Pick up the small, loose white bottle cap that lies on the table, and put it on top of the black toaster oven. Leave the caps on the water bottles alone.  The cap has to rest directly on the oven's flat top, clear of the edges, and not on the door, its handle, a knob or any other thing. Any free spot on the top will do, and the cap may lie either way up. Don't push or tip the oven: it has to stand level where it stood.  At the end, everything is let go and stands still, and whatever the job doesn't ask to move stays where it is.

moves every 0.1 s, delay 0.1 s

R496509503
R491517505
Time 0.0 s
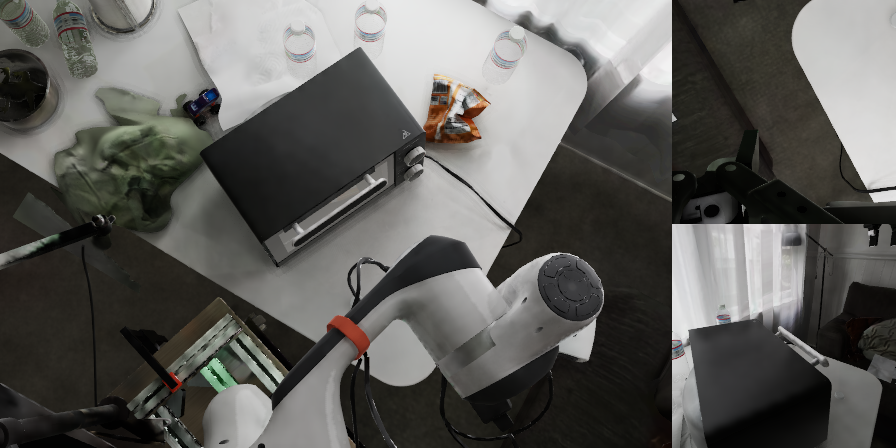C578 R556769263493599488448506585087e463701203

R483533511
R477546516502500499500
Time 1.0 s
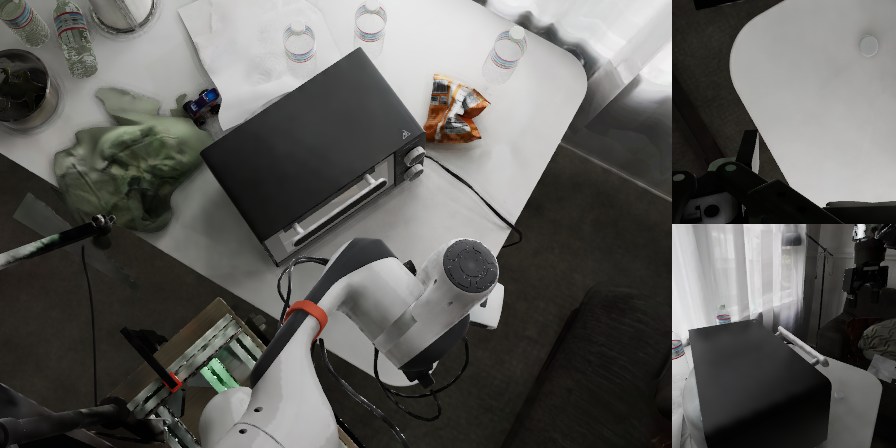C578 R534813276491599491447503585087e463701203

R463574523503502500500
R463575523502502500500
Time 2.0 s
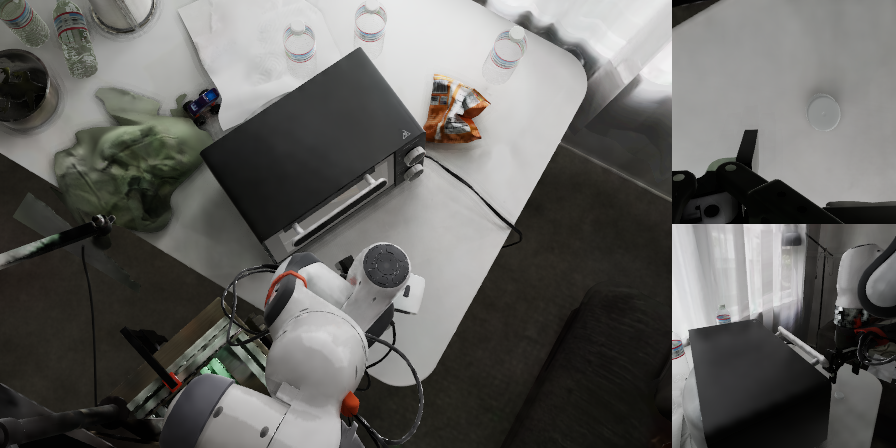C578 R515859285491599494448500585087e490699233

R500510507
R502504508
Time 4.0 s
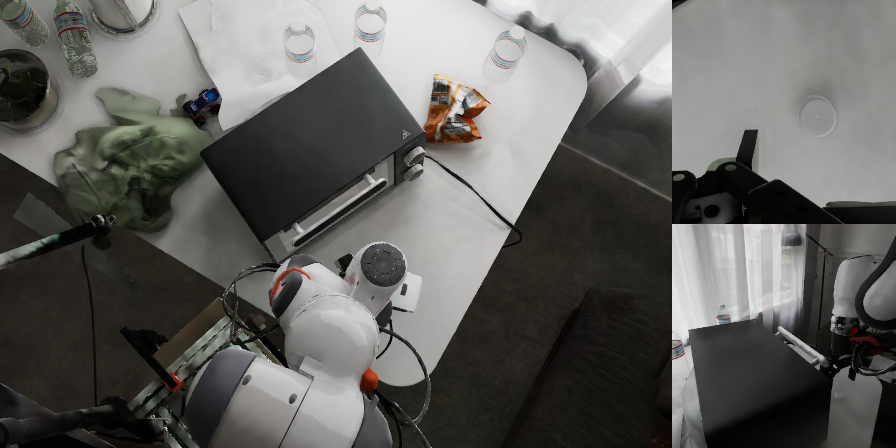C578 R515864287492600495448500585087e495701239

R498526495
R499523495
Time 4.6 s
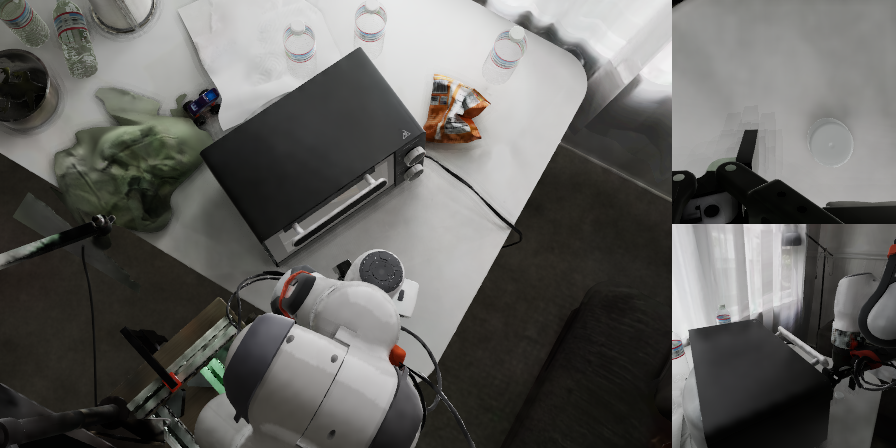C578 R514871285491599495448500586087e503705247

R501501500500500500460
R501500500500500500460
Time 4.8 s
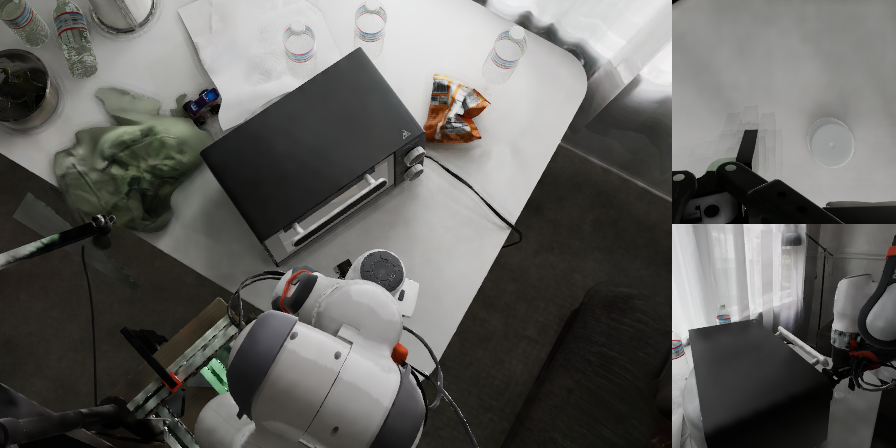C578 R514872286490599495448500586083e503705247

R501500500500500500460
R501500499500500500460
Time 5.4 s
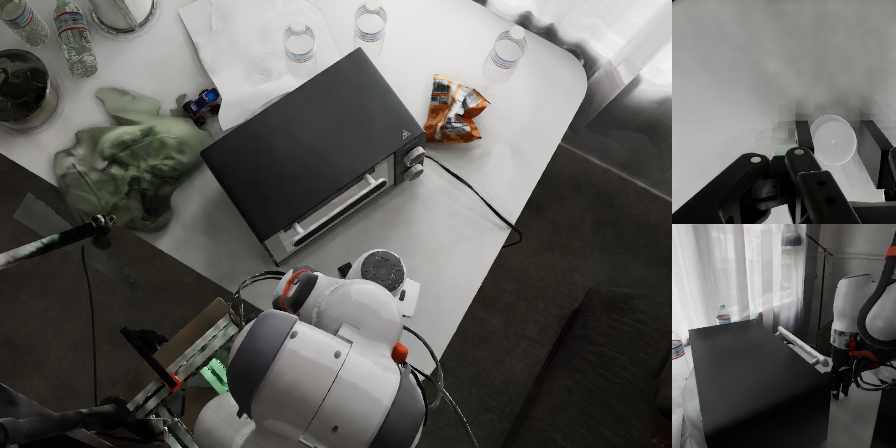C578 R515872286491599495448500586027e503705247

R499500500500500500473
R499500500500500500473
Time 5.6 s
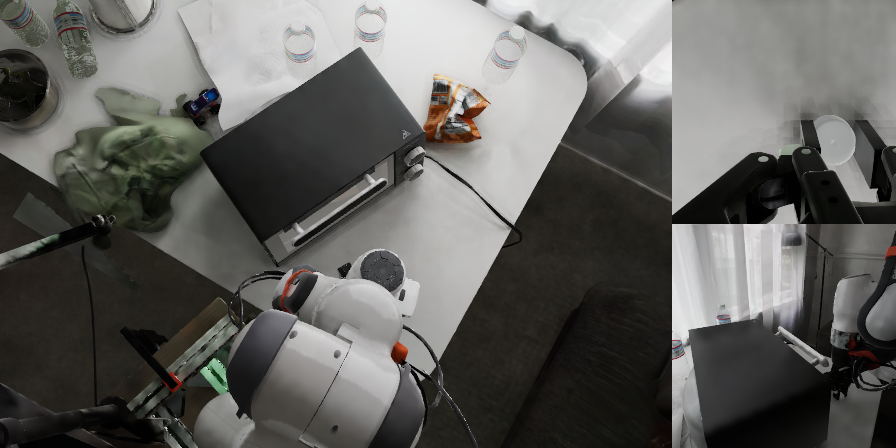C578 R514872286491599495448500586027e503705247

R500500499500500500473
R500500499
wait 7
R500493500
R501486500
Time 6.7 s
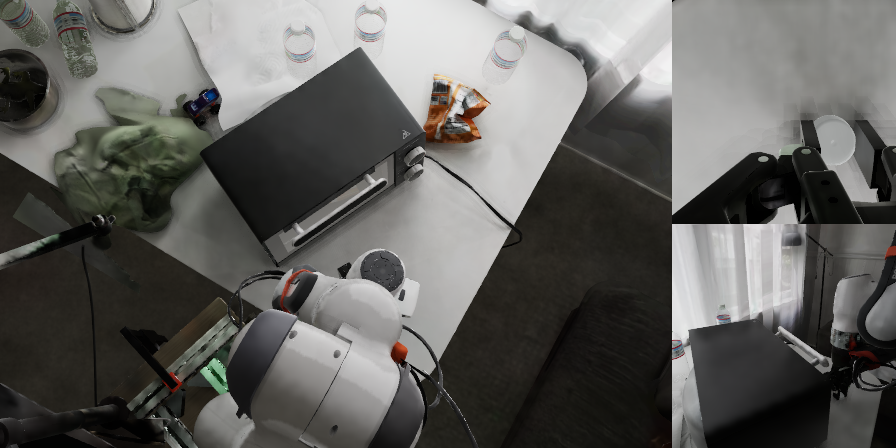C578 R515872286491599495449500586027e503705247

R500468501
R500451501
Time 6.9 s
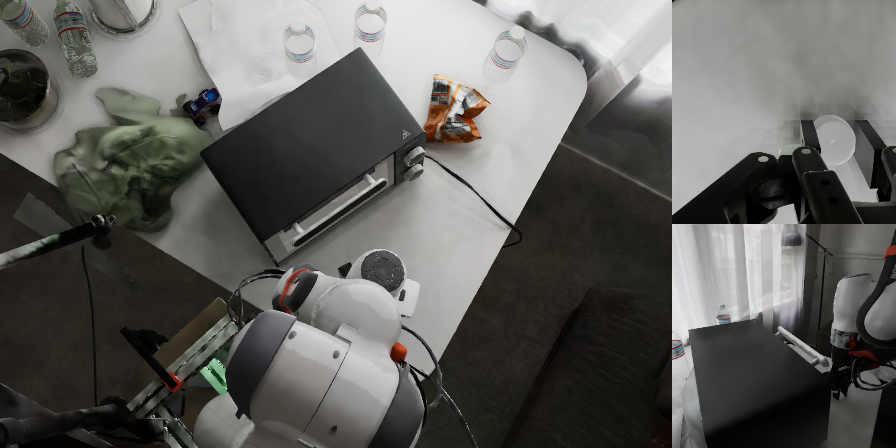C578 R514871286490599494450500586027e501704246

R499426503
R499408504
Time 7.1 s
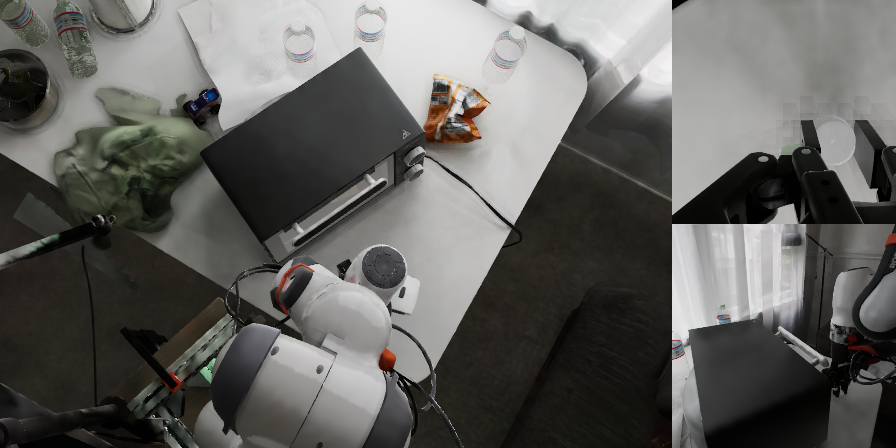C578 R513864287489599494450500587027e495701239

R496397508501498498490
R492393512501498497490
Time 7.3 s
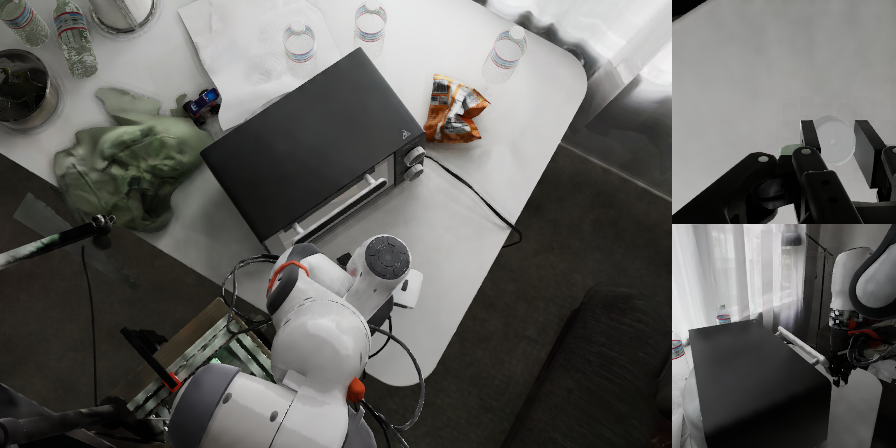C578 R513847290488599494449499586027e481698224

R485397520501498497490
R480404526501499497490
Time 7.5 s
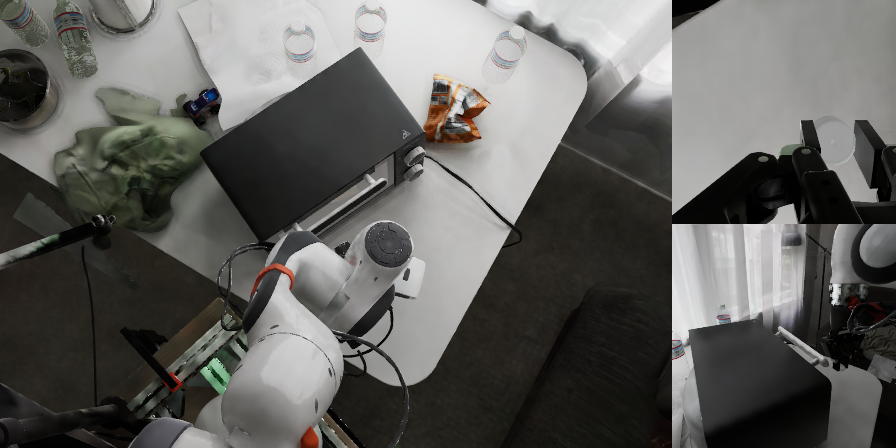C578 R512836292488599494448499585027e474698215

R473415537
R468425545
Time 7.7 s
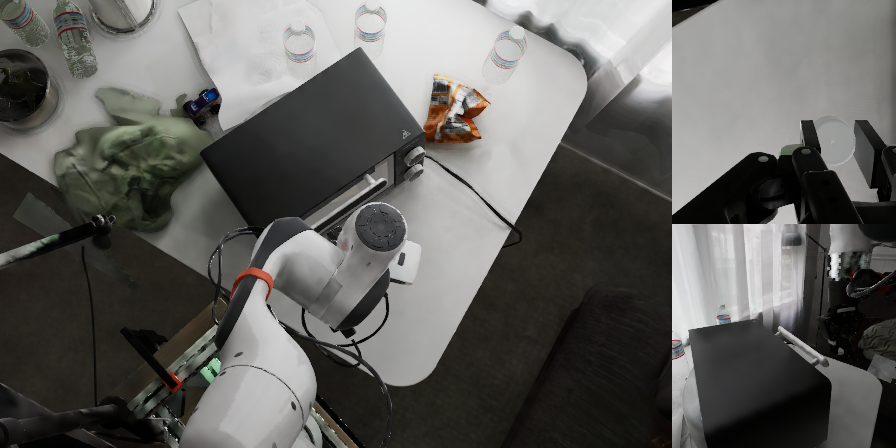C578 R508822298490599496447498585027e467699208

R462442556498502498490
R459455564497502499490
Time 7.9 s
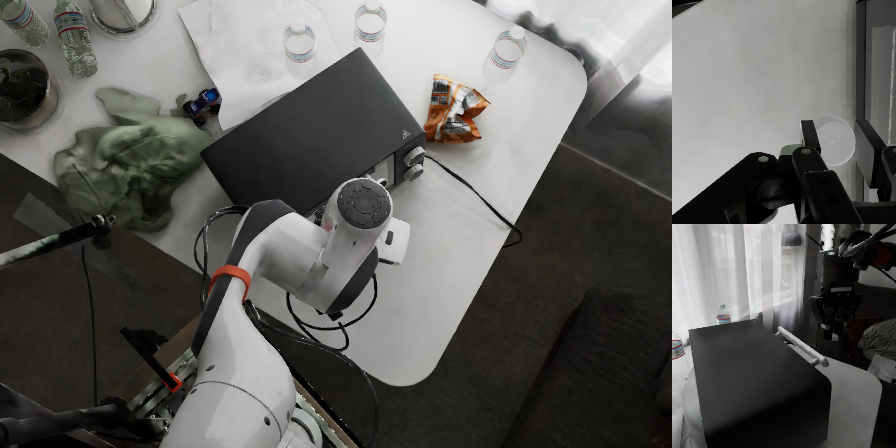C578 R501810308492600497447498585027e465700206

R456477571497502500490
R454495577496502501490
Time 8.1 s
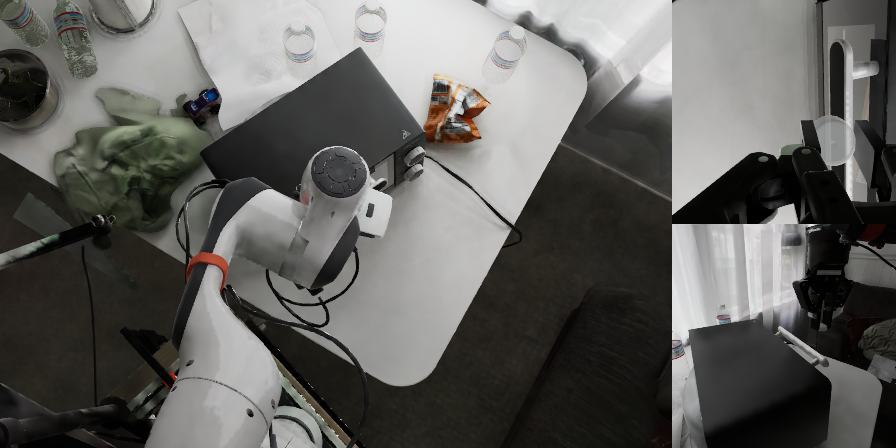C578 R495805315493600498447498585027e466699209

R460514570496502502490
R468526564496502502490
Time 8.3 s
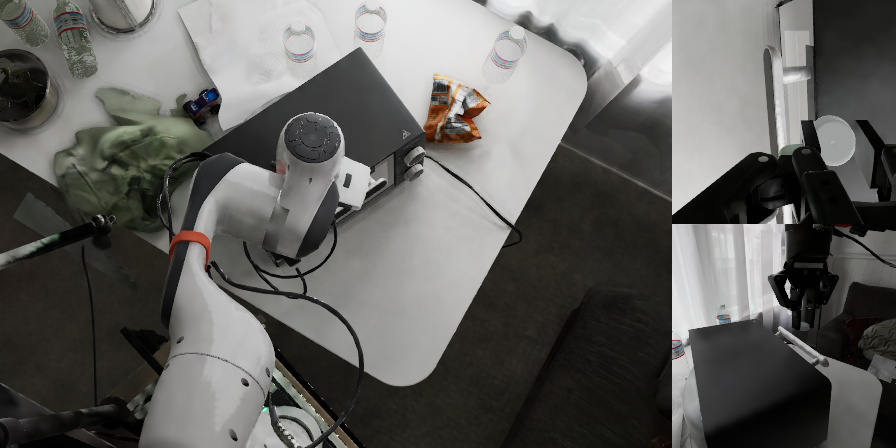C578 R487805325491600497447498585027e470698216

R481532550496502501490
R489533539497501500490
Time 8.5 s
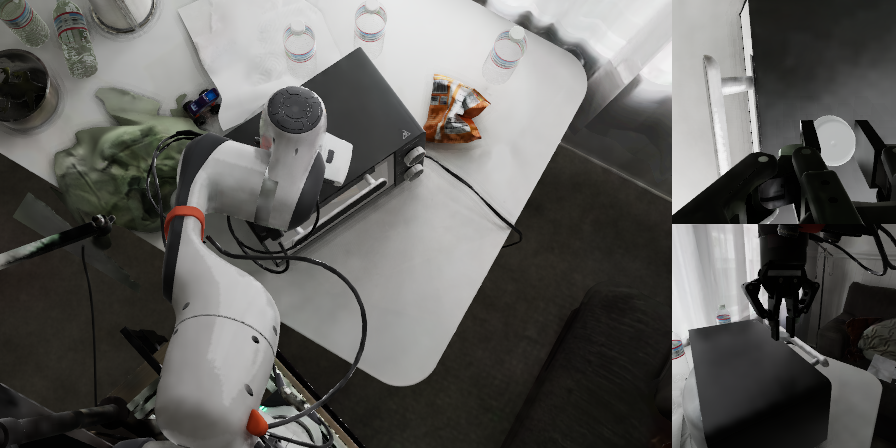C578 R482810332490599496447498585027e475698225

R496527528
R500521520
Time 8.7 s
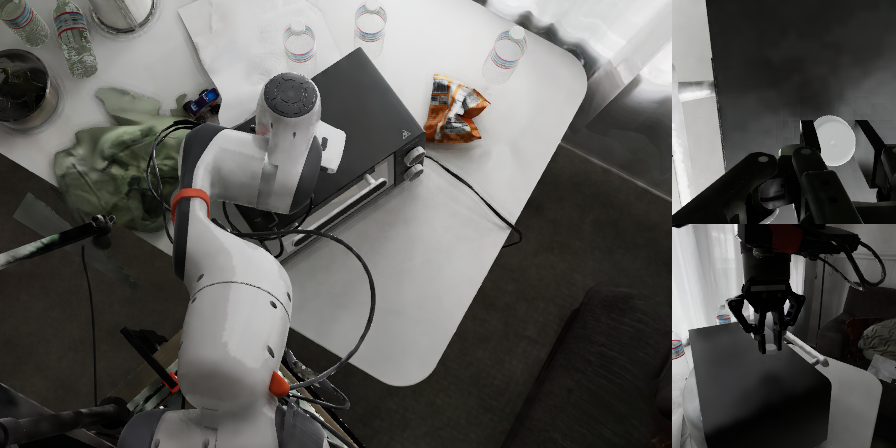C578 R480815336489599495447499585027e479698231

R502514513
R504509509500501497490
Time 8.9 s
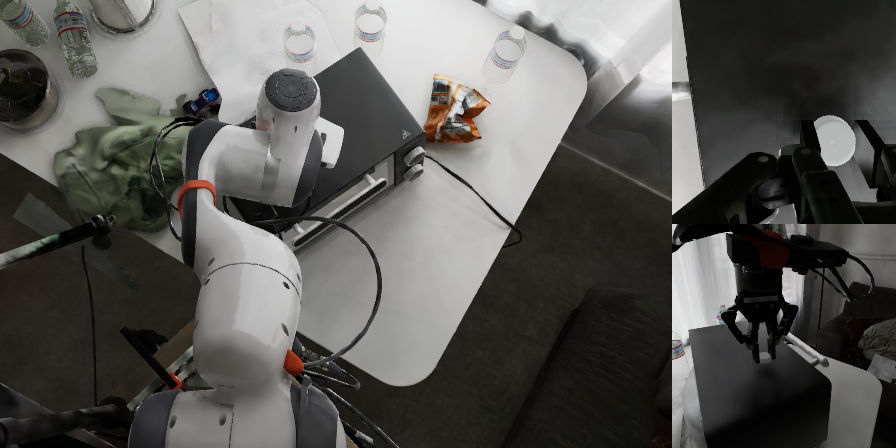C578 R480818338488599494447499585027e482699235

R505505506500501497490
R506502505500501496490
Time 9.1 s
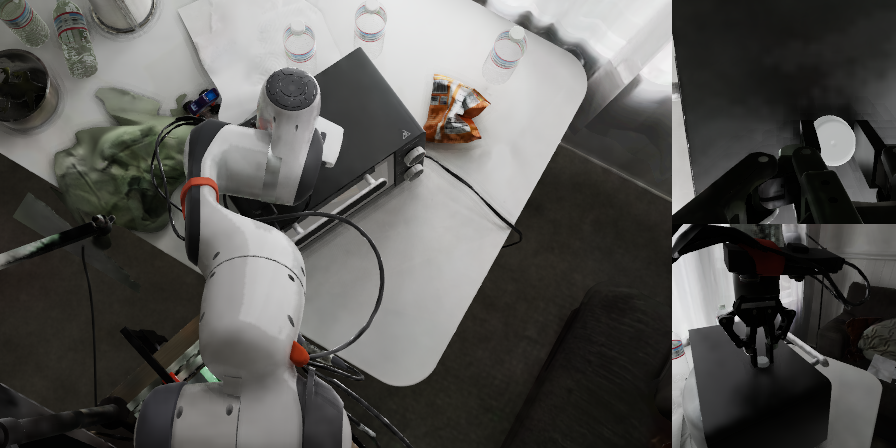C578 R479820339488599494447499585027e482699236

R506501505500501496490
R506500505500501496490
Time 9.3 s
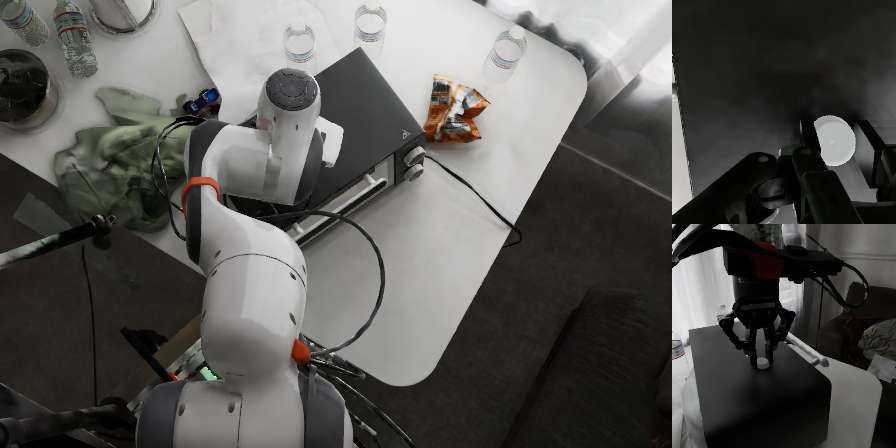C578 R480820339488599494448499585027e483699236

R505499504500501497490
R505499504500501497490
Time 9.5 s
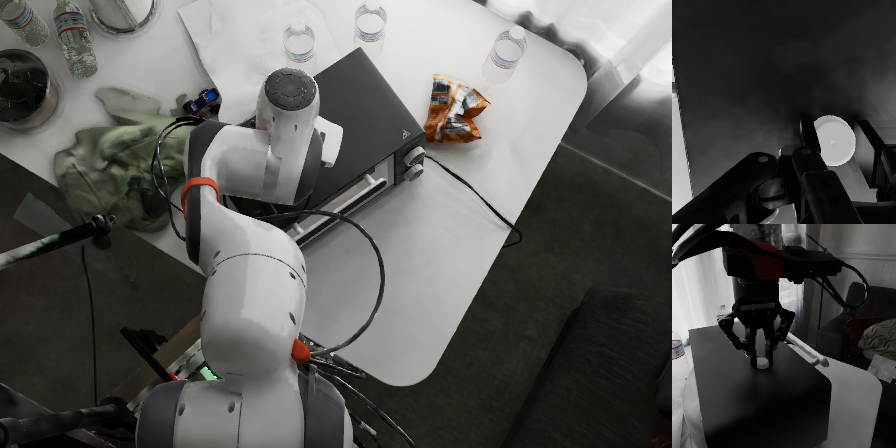C578 R480820339488599494448499585027e483699237

R505499504500501497490
R505499504
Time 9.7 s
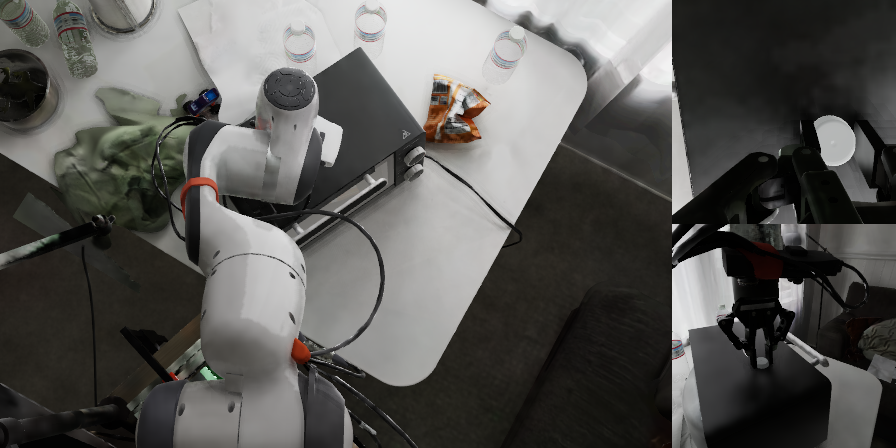C578 R480820339490599494448500585027e483699237

R504500503
R503500502
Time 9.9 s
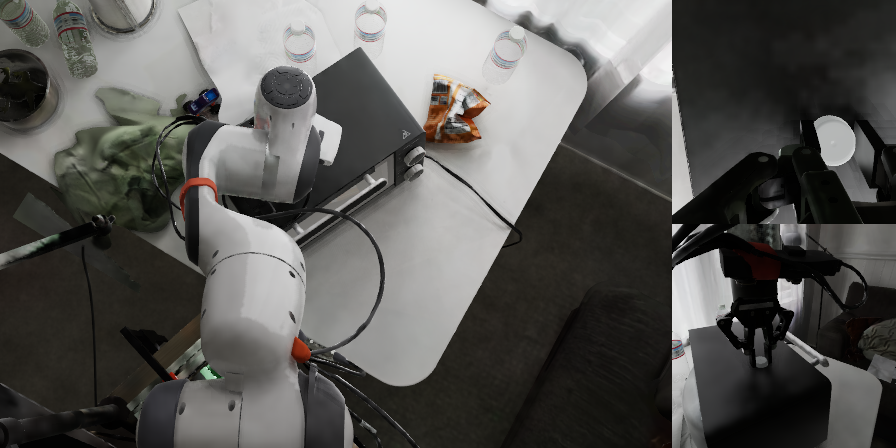C578 R480820340491599494448500586027e483699237

R502500501
hold
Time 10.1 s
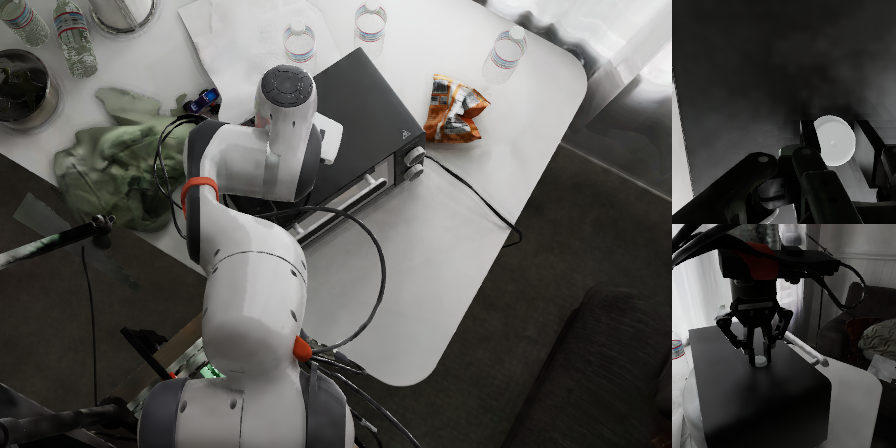C578 R481820340491599494448500586027e483699237

hold
hold
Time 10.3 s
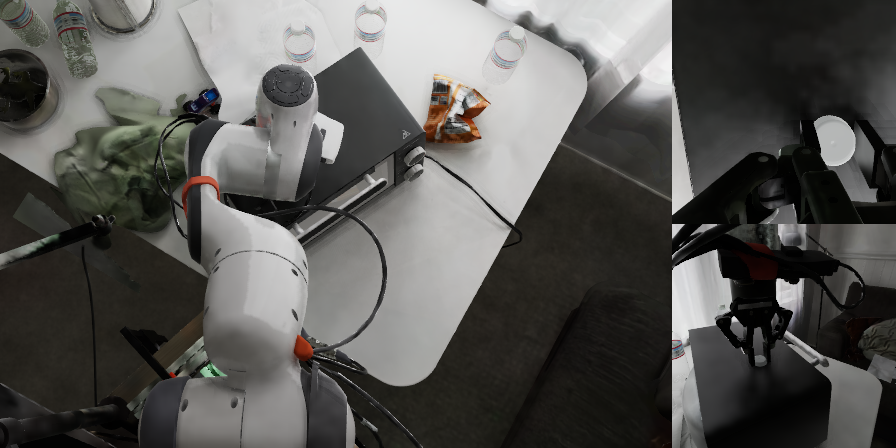C578 R481820340491599494448500586027e483699237

R499500499500500500514
R500500499500500500512
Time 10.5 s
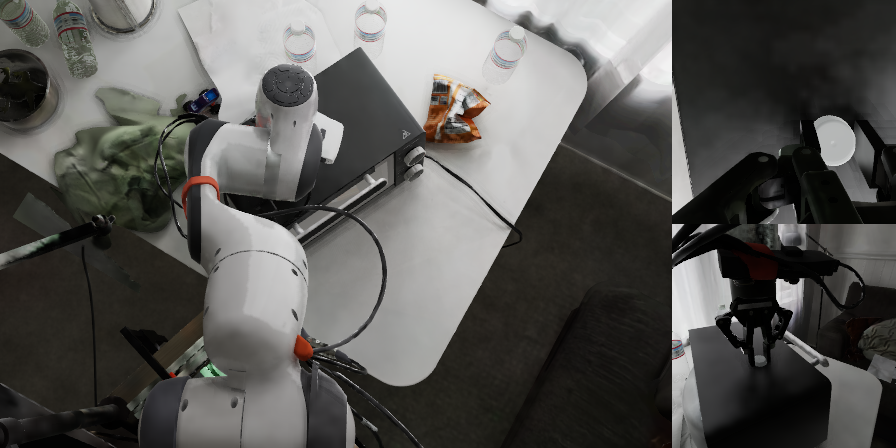C578 R481820340491599494448500586030e483699237

R500500499500500500512
R500500499500500500505
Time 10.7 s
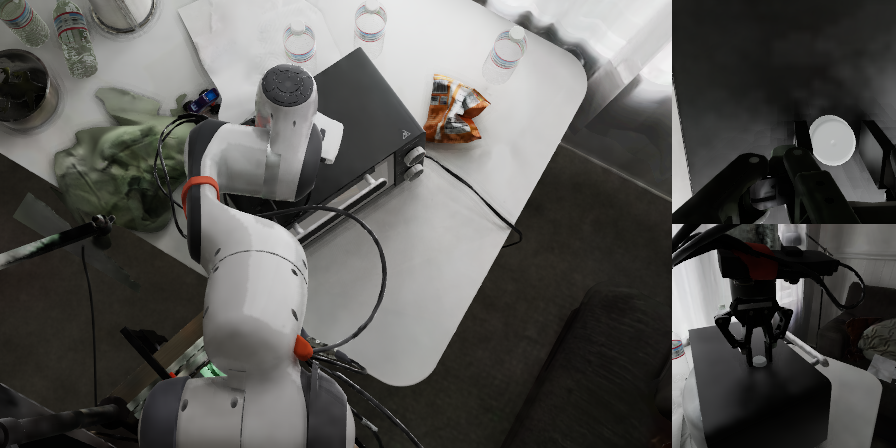C578 R481820340491599494448500586039e483699237

hold
hold
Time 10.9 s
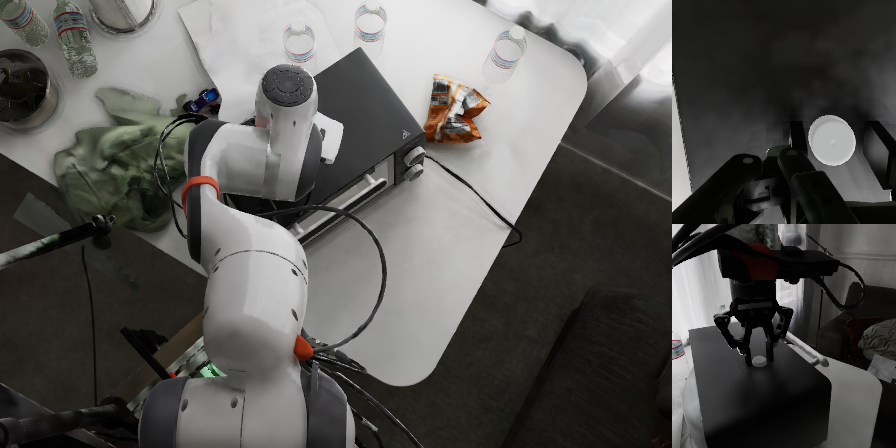C578 R481820340491599494448500586039e483699237

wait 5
R501493499500500500523
R501487500500500500523
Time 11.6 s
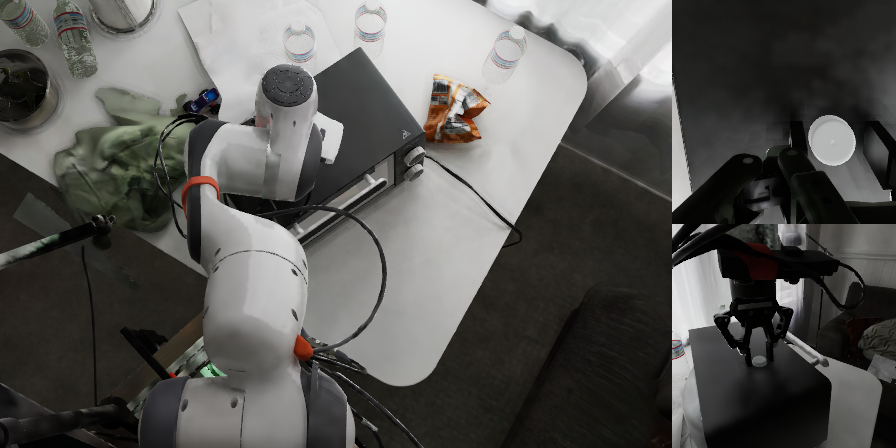C578 R481820340491599494448500586043e483699237

R503472500500500500540
R504458500500500500535
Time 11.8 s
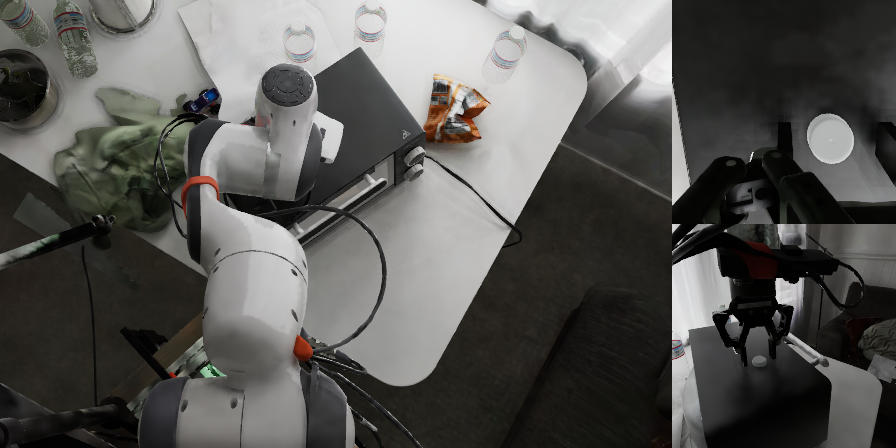C578 R481817341491599495448500586066e482699236

R505445500500500500525
R504438499500500501516
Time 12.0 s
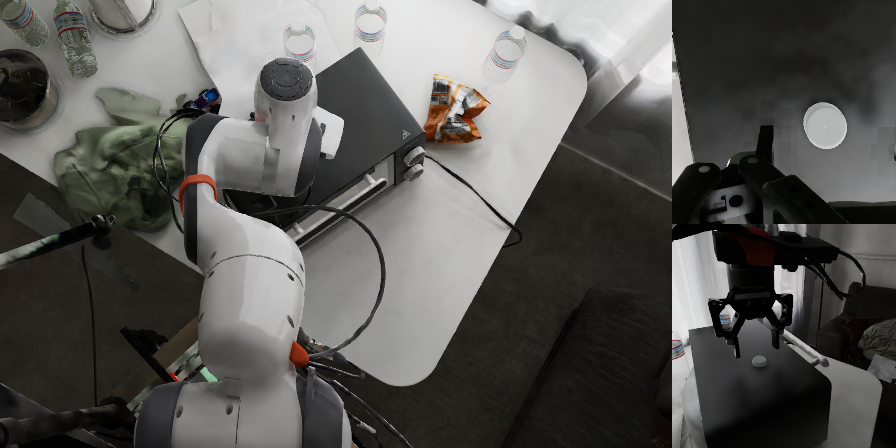C578 R482812341492600495449501586080e481699235

R502447498500500502506
R501458497
